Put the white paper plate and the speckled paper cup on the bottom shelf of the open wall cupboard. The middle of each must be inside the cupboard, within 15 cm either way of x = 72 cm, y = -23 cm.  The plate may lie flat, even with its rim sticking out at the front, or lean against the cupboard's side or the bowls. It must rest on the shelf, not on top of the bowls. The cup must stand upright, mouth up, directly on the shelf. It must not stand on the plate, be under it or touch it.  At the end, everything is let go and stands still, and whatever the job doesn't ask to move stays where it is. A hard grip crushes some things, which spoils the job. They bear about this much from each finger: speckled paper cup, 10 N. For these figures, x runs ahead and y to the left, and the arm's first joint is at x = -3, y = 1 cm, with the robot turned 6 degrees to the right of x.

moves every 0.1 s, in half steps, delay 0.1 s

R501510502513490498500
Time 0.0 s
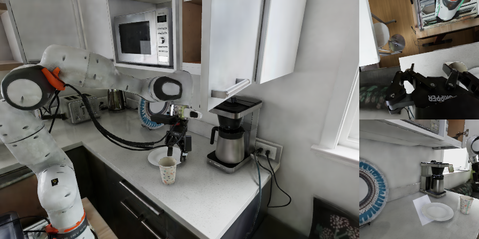C521 R494611421490593466442523578087e396525390

R502518503527480496500
R501528504538472495500
R493530500544468493500
R486530500547466491500
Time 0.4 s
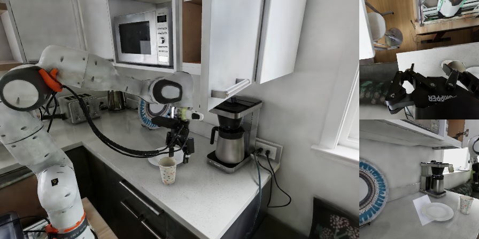C521 R497613423494597475435515575087e395525388

R482530503549466490500
R479530505549466490500
R479530508549464490500
R479530512549464490500
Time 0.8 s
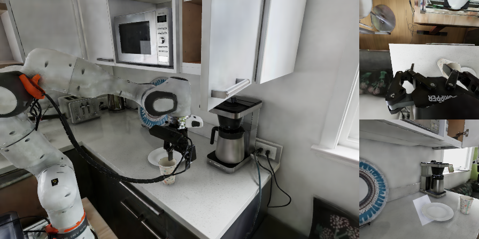C521 R497617422499600496425502566087e389525381

R482528516551464488500
R483528517551464488500
R484528516551464488500
R486526518549464490500
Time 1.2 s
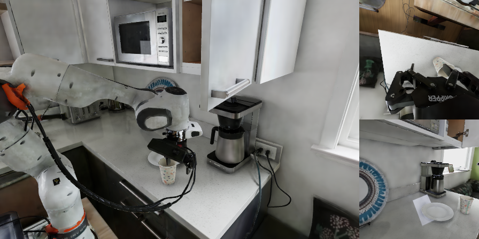C521 R497622422501598518414492551087e386527375

R487526519549464490500
R490524520551466488500
R491522521551466488500
R492522520551466488500
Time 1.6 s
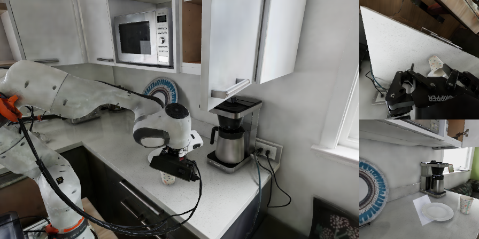C521 R496627423499592540407484533087e387528368

R494522519550466487500
R497522520550466487500
R496522518548466488500
R496524518547466491500
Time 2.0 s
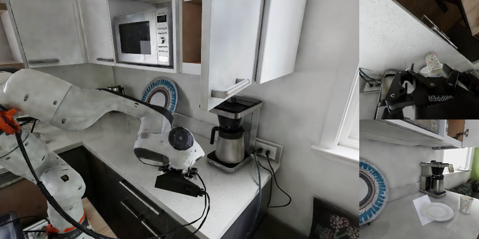C521 R496631424495580560402484513087e392530363

R498522514546464492500
R504520512546464492500
R510518510545464490500
R513508508530474491500
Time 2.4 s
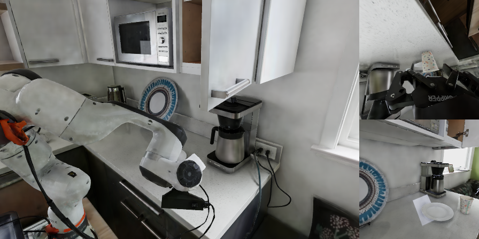C521 R494635426486563576401486493087e402531360

R513506505526476491500
R512502506526478491500
R509502506529478492500
R507502507533478494500
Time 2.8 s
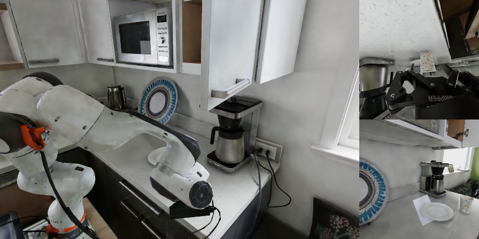C521 R494639426478554581402491480087e412534359

R505502507535476494500
R503504505538474495500
R505500504532482497500
R508496504523488498500
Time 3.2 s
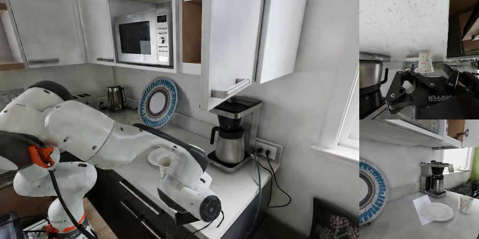C521 R494641426471545585405496470087e419539352

R507492503516492498500
R506490501510494497500
R504492499506494498500
R502494499505494497500
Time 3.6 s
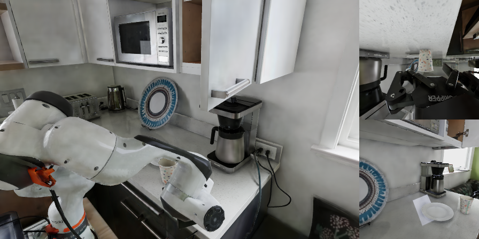C521 R495640427470539587405498468087e421544346

R502496499503494498500
hold
hold
hold
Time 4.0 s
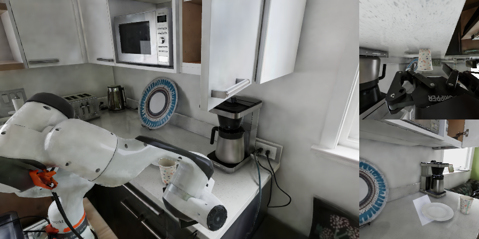C521 R495640427468538587406500466087e422545345

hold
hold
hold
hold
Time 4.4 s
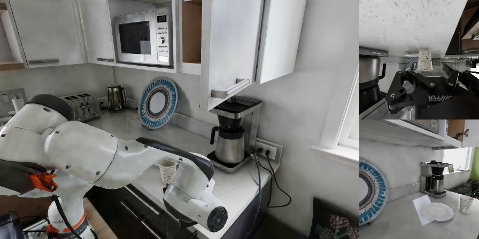C521 R495640427468537587406500465087e423546344

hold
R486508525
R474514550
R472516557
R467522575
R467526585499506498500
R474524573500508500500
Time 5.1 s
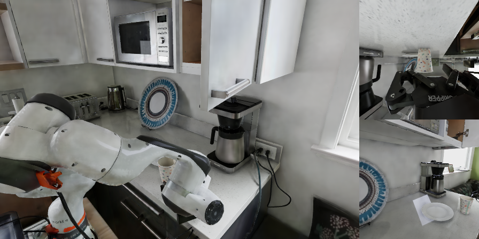C521 R491641434465537586407499462087e423545345

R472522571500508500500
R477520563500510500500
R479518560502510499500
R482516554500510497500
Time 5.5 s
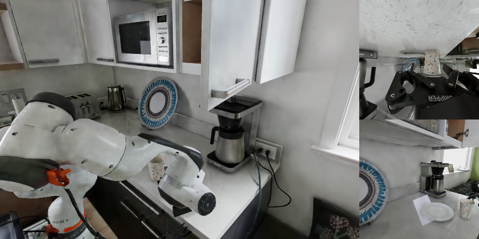C521 R486643443464537586408499462087e425545346

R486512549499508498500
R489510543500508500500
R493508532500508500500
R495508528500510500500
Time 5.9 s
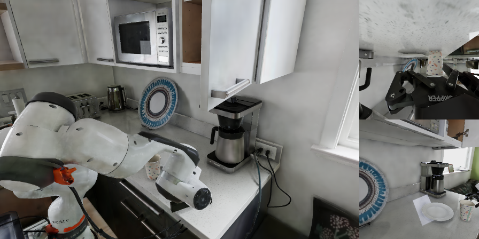C521 R484644449464537586408500462087e426545347

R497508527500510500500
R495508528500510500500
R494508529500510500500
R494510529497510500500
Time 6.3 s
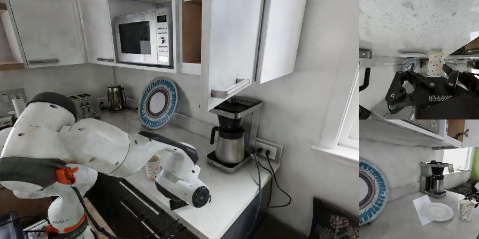C521 R483644451465537586407500462087e426545347

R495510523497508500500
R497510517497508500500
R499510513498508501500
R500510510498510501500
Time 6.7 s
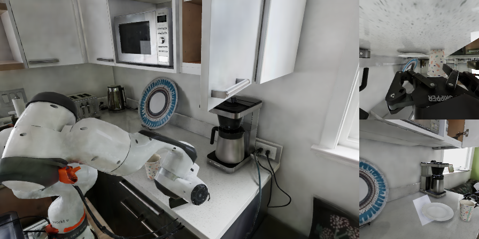C521 R483644453465537586408500462087e426545347

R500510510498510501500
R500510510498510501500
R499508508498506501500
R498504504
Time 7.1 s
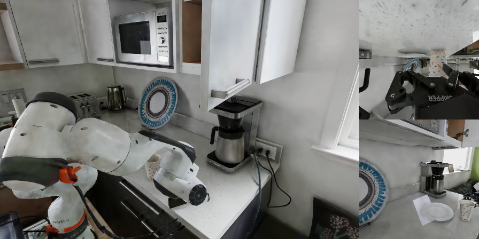C521 R483645454467537587407500464087e426545347

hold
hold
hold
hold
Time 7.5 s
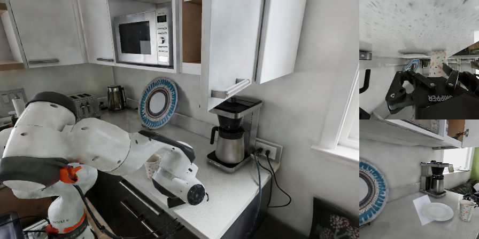C521 R483645455468538587406499465087e426545347

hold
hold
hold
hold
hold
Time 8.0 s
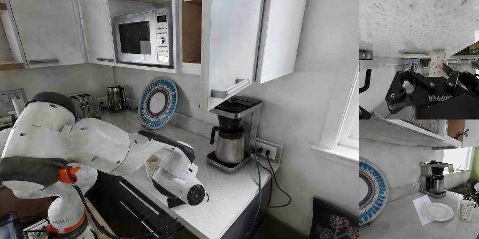C521 R483645455468538587406500466087e426545347

hold
R475500493500484500500
R451500486500470500500
R427500484500456500500
R420502484500450500500
R433502506500462500500
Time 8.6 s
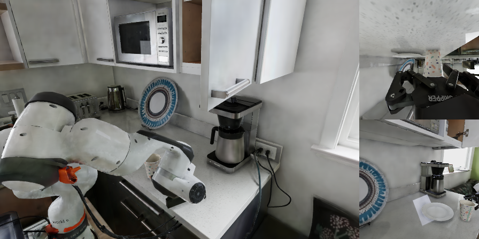C521 R475645454458537583411500454087e426545347

R450502523500474500500
R466502524500484500500
R469502525499488498500
R472504523499492498500
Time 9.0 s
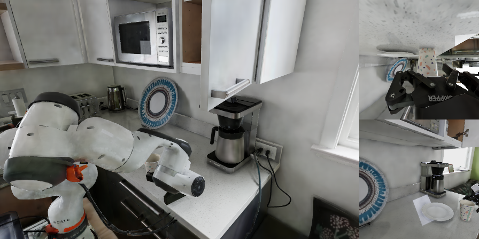C521 R468645457449537577417500445087e428546348

R477506523
R486508518
R488508518
R491506519
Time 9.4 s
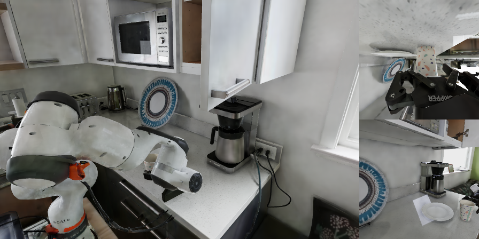C521 R464644459447537576418500442087e428545349

R491506521
R490504524
R490506524
R493506522
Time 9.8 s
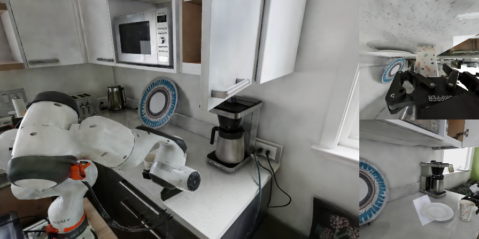C521 R463644461447537576418501442087e428546349

R494506516
R499504513
R501504509
R501504509
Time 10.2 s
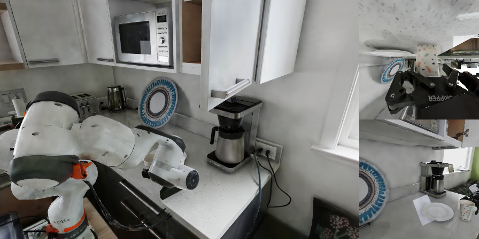C521 R462645463447537576418501442087e429546349

R503504508
R503504508
R500504507
R501504504
R501504502
hold
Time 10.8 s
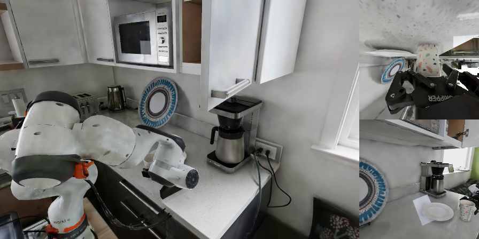C521 R462645464447538576418501442087e429546349

R503502498
hold
hold
hold
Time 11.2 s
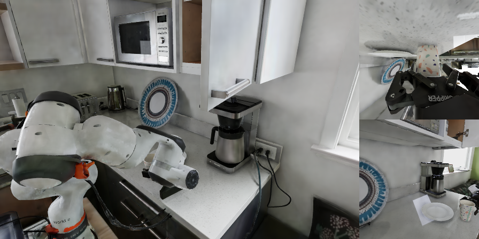C521 R462645464447538576418500443087e430546349

hold
hold
R503498500500500500494
R503498500500500500494
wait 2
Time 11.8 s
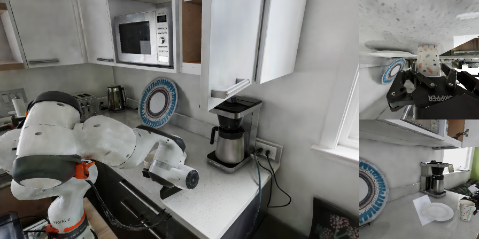C521 R462645464447538576418500443081e429546349

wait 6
R492478506
R488456514
R491420511
R495396503
R515374497500508500500
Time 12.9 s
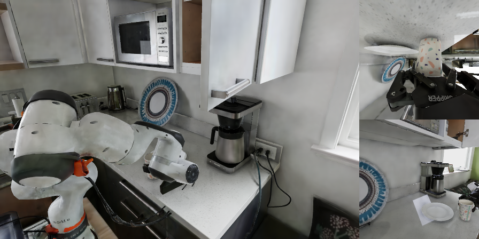C521 R462639467447537576418500443081e427545349

R535362494498514501500
R549354497500518503500
R553352499500518503500
R530396498500512503500
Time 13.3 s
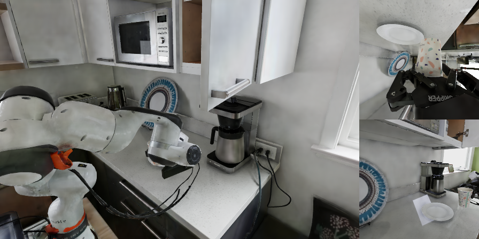C521 R469618468453538580414501449081e418542346

R509442496
R491480494
R482498496
R482502496
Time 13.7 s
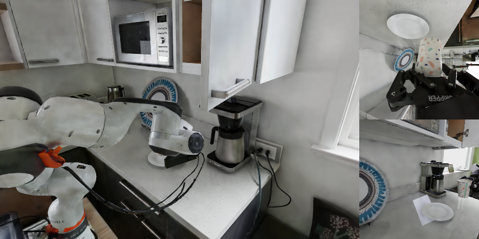C521 R474608468458538582411501454081e414542345

R482502496
R484502494
R488504497
R490506497
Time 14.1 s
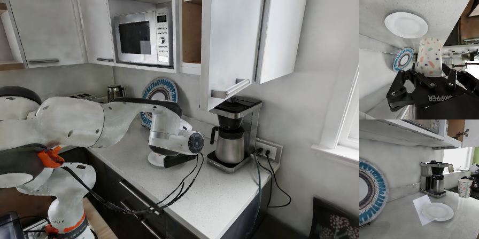C521 R473608468456537582412500453081e413542345

R494506499
R497506500
hold
hold
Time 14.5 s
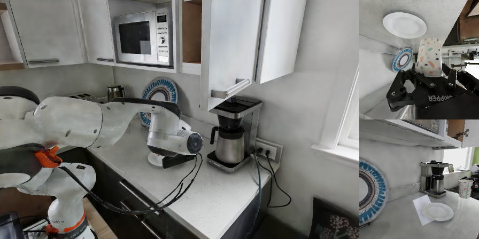C521 R471608467456537582412499452081e412541345

hold
hold
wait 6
R523454505502508499500
R545410507502514499500
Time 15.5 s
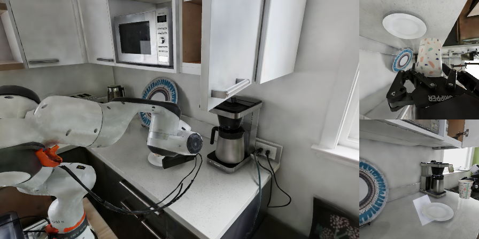C521 R472608467456538581412499453081e412541345

R563370509502522499500
R569350507500526500500
R567342504500532500500
R564340501501536502500
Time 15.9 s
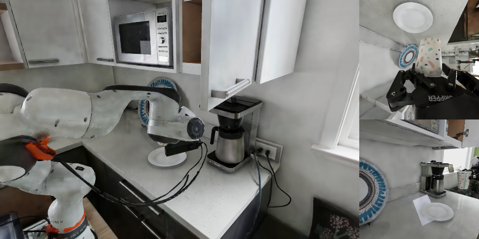C521 R479592469464538585408500461081e408540346

R560340499501542502500
R557340494501544502500
R553340489501550502500
R554340486502552503500
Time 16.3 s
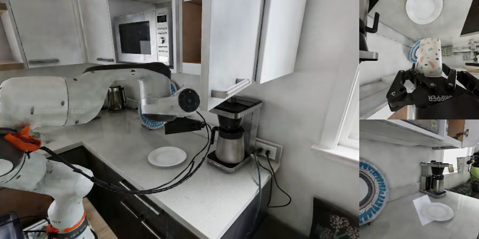C521 R488568469482539590402501480081e399538346

R552340483504554502500
R550340481504556502500
R550340481504556502500
R550342481501556502500
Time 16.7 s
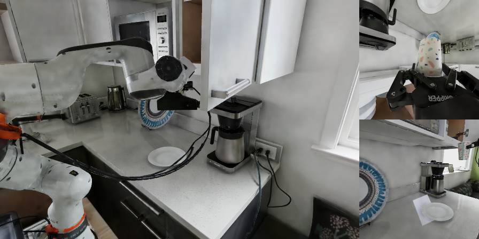C521 R496544468506538592400500507081e390537348

R554344479500556500500
R559346480497558500500
R565346481497558500500
R568344481497560500500
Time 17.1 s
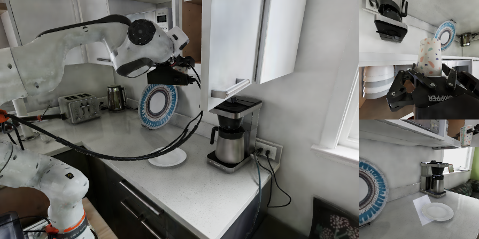C521 R501521465530537588405500533081e382534354

R570342482498560501500
R570340482498560501500
R557382487500544500500
R545426490499528498500
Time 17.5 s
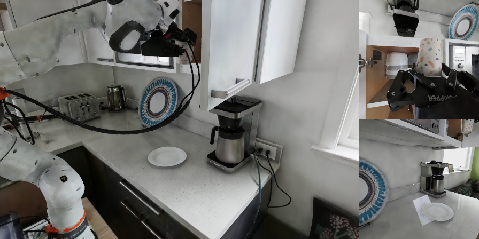C521 R507499463552538577418499557081e379530366

R531464492500516500500
R521482488500510500500
R512484486499508498500
R507484485499506498500
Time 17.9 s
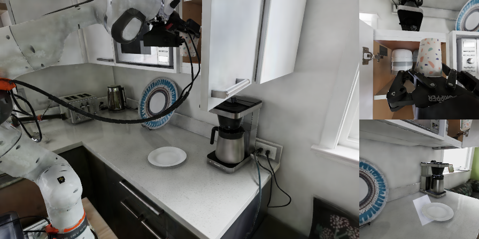C521 R511494463557538572422499562081e380528371

R505486489
R503492493
R502498496
hold
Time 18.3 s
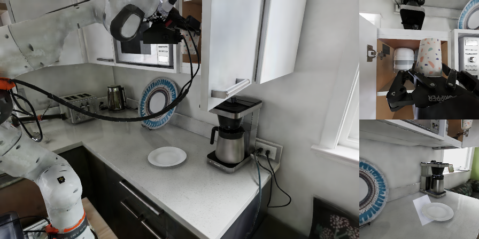C521 R512492462559538571423500564081e381528371

hold
hold
hold
hold
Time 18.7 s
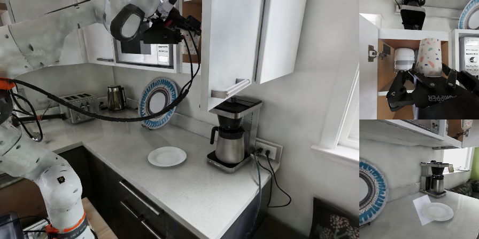C521 R512492462560538571424500565081e381528371

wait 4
R505504531500492500500
R516506560500484500500
R526508585500478500500
R525506573502480499500
R530504577502478499500
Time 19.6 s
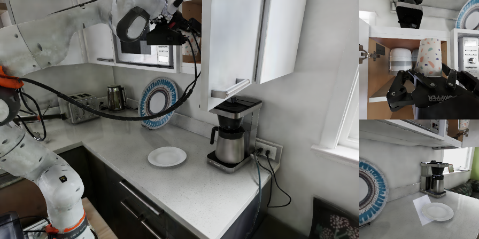C521 R514494469555539574420499560081e385527373

R528500581500476497500
R528498588500472497500
R523496570500478497500
R526496575502478499500
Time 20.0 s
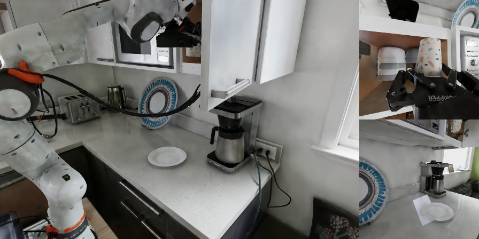C521 R517496480547539579414499552081e393526378

R527496579502476499500
R528498588503472498500
R526496570502478496500
R530498570502484496500
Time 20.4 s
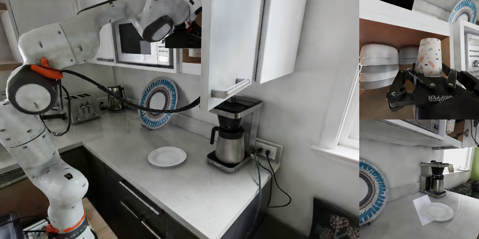C521 R520498491538539584409499542081e401525386

R528500566502488496500
R520498552502490496500
R521500546500492497500
R518502539502494499500
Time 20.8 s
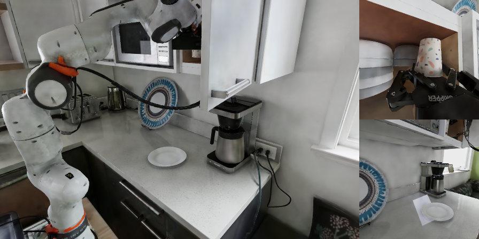C521 R524499501535539585407500538081e407526394

R515500528
R511506519
R507512510
R504508502
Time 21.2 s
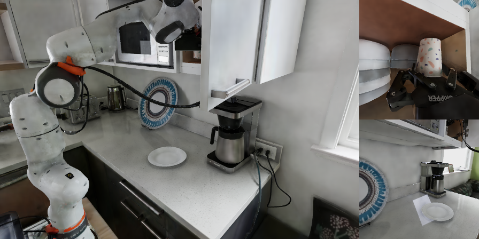C521 R526501506534540585407500537081e409526398

R502510496503496498500
R500512493506496498500
R500514493506496498500
R499520491504498499500
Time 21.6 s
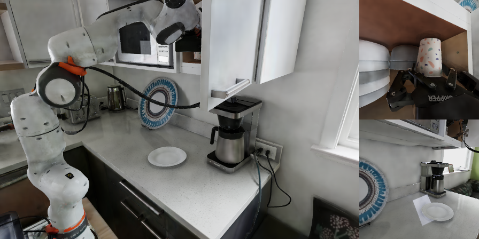C521 R526502506534540585407500537081e409527399

R497522490
R496520488506498498500
R496514488506498498500
R493508487506498498500
